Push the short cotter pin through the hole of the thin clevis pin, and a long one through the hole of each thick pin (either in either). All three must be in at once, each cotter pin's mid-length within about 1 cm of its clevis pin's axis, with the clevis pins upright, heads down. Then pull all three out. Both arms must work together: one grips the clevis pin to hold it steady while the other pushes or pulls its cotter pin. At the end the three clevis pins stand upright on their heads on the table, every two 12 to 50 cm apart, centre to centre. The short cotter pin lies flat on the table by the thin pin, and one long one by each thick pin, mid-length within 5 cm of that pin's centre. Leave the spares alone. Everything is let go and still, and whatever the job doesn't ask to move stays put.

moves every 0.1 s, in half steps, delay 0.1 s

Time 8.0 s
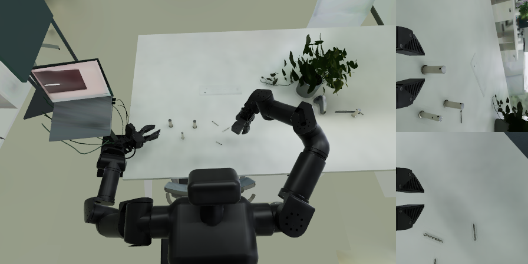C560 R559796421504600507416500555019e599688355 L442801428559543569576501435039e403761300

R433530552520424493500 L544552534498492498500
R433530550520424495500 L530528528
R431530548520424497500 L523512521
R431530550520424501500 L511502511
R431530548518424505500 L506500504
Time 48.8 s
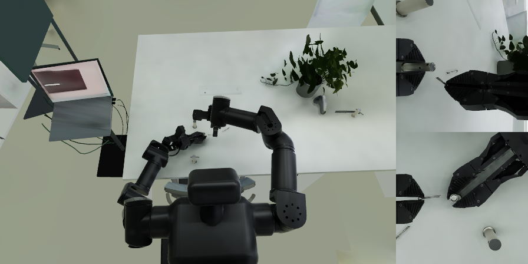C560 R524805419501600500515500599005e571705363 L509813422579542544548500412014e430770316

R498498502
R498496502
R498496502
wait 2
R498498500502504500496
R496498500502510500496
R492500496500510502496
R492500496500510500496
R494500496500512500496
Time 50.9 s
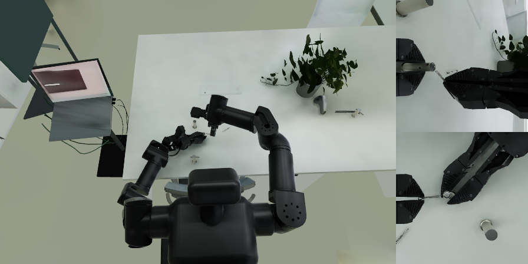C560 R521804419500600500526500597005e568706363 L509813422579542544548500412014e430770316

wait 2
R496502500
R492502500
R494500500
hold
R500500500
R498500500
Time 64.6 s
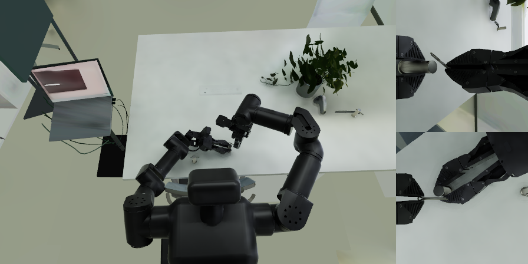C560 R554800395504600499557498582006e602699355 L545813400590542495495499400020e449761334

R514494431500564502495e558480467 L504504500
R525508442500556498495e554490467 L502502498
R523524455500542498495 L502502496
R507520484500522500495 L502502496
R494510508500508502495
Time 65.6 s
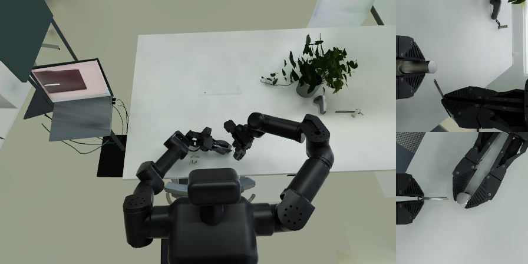C560 R555805383502600496586500552006e610701350 L546813399590543495494500400020e449760336

R497492512
R497492510
R497492510
R498494508
R500496506
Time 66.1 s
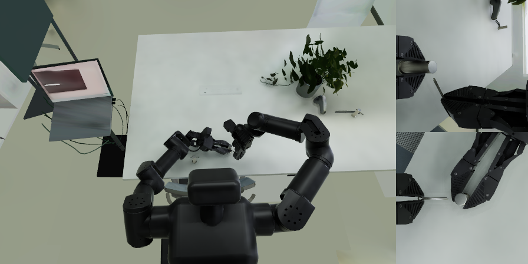C560 R554805384502600496586500552006e610701350 L546813399590542495494499400020e449759336

R500496504
hold
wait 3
R500498502
R498498506
R498498506
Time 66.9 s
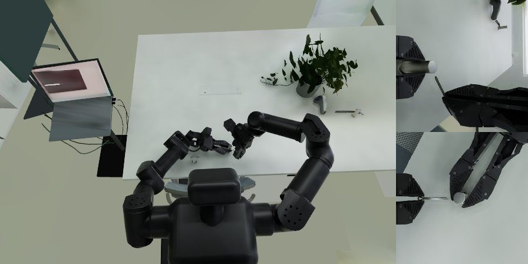C560 R554804385502600497586500552006e610701350 L546813399591542495494499400020e449759336

R496498504
R496500502
R496500502
hold
hold
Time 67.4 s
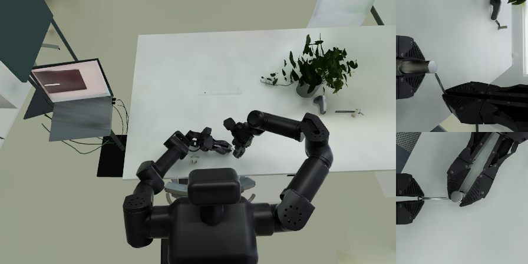C560 R554804385502600497586500552006e609701351 L546813399591542495494499400020e449759336

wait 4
R496500502
R494500506
R494500504
R498500502
R500502502
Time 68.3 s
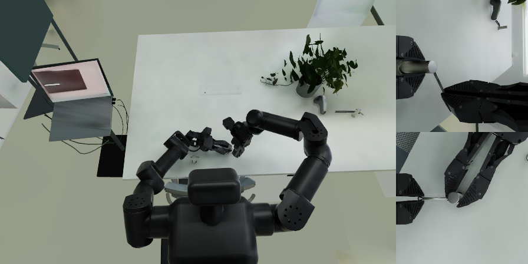C560 R553804386502600497586500552006e608701352 L546813400591542495495499400020e449759336

hold
R498502500
R498504500
hold
hold
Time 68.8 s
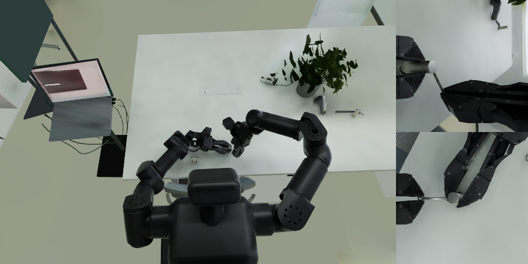C560 R553804386502600497586500552006e608701352 L546813400590542495495500400020e449759336

R502500502
R504500502
hold
R502500502
hold
R500500502
R498500502
R496500502
hold
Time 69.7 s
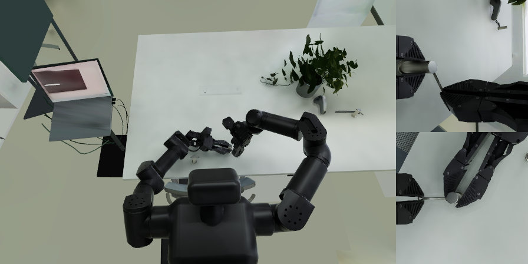C560 R553804387502600497586500552006e607701352 L546813400590542495495500400020e449759336

hold
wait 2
R496500504
R495500510
R491500517
R489500519
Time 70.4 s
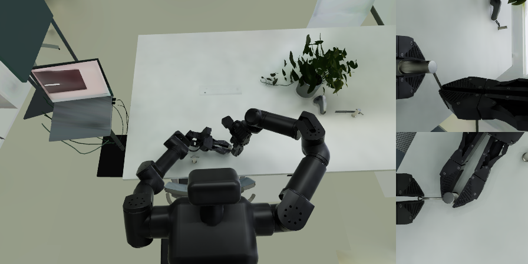C560 R552804388502600497586500552006e606701353 L546813400590542495495500400020e449759336

R489500521
R489502521
R491502517
R493500510
R498500506
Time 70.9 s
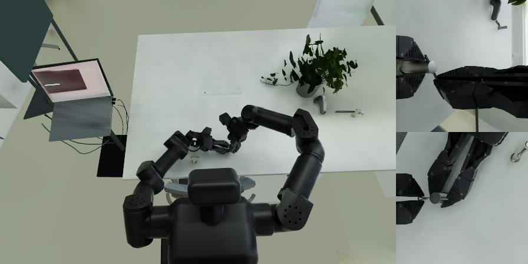C560 R549804393502600497586500552006e601701355 L546813400590542495495500400020e449759336

hold
hold
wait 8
R506500492
R509500483
R516500471
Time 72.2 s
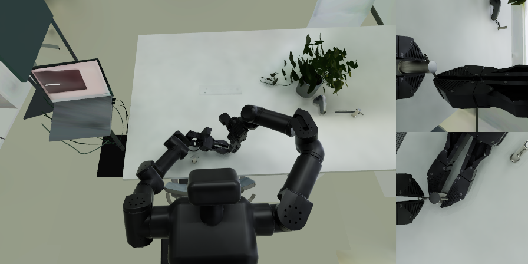C560 R549804393502600497585500552006e602701355 L546813400590542495495500400020e449759336

R524500461
R522498465
R516498471
R507498486
R502498492
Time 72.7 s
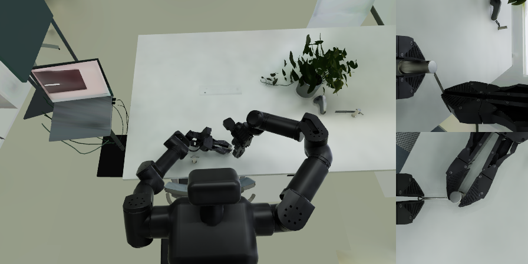C560 R554804385502600497586500552006e609701351 L546813400590542495495500400020e449759336

hold
hold
hold
hold
hold
hold
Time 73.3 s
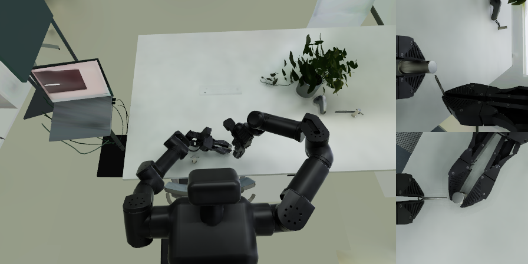C560 R554804385502600497586500552006e609701351 L546813400590542495495500400020e449759336

hold
L500500500500502500520
L500500500500502500520
L502496500502500500516
L508486500502500498507
L504492500
L502496502
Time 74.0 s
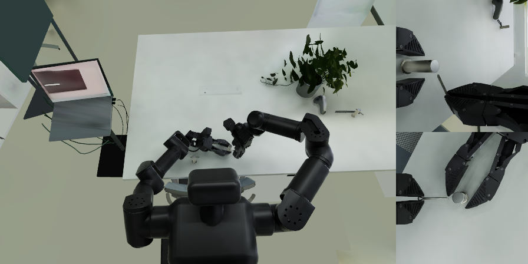C560 R554804385502600497586500552006e610701351 L545814399590543495494499400038e448759336

L504494502
L504492502
R515508511 L488492503
R529516524 L470494504
R516536537 L452494505
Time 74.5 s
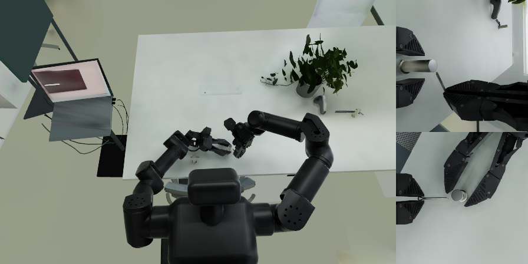C560 R557805387502600497585500552006e608702351 L543812400590543495494500400038e446759336

R490554541 L446494501
R481556525 L460496502
R489550513 L474498501
R494536504 L490498499
R496526500 L494502500
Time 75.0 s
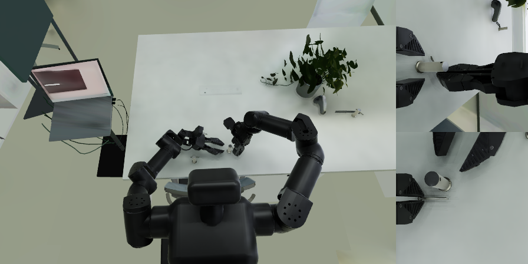C560 R555817394502600497586500552006e603707354 L535811400590543495494500400038e440759335

R498514498
R500506498
hold
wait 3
R498502498500500498514 L500488500
R498502498500500498513 L500472500
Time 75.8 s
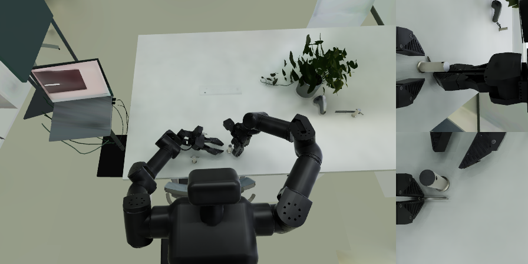C560 R555818394502600497586499552008e603707354 L535811400590543494494499400038e437759334

R498484498500500500510 L482452507502492498500
R500466500 L465444514502486498500
R500424504 L435458524502476500500
R498392506 L422472531502466500500
R470392530504482502500 L404490532500462500496
